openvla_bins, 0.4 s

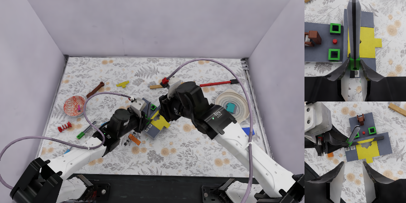R 47 30 709, -57 -18 80, 76 -50 42, 31. L -30 81 842, 63 -35 69, 76 45 -47, 16. Camera 909, 0 -46 -89

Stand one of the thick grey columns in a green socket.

128 128 128 128 128 128 86 140 135 122 144 140 131 0
